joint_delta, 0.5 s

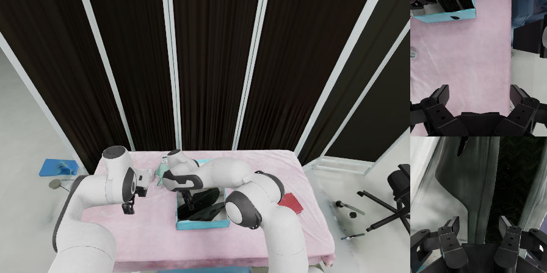R joints 22 39 19 -96 -9 109 58, 443 111 85, -35 -21 -91, -79 -46 41, 57. L joints 4 -39 8 -152 6 113 55, 329 327 321, -1 1 -100, -100 4 1, 85. Camera -106 48 1165, 70 -2 -71, 0 -100 2

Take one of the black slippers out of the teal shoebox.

R494495496457496552502501
